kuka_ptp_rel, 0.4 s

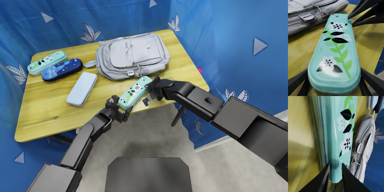R joints -31 17 58 -75 57 30 -4, 587 13 47, 50 59 -63, 41 48 78, 21. L joints -3 -13 -12 79 5 -23 -5, 511 126 11, 76 -51 -40, -56 -83 -1, 78. Torso joints 38. Base. Camera 217 24 599, 50 1 -87, 1 -100 -1

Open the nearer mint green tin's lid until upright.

R: PTP_REL {A1 -7.42, A2 -4.88, A3 0.31, A4 0.83, A5 -4.24, A6 20.89, A7 2.49}
R: GRIP(22.0)
L: PTP_REL {A1 0.12, A2 0.00, A3 0.16, A4 -0.10, A5 0.00, A6 0.28, A7 0.02}
L: GRIP(37.8)
SET_base({forward 0.1, left 0.0, turn_left -0.04})
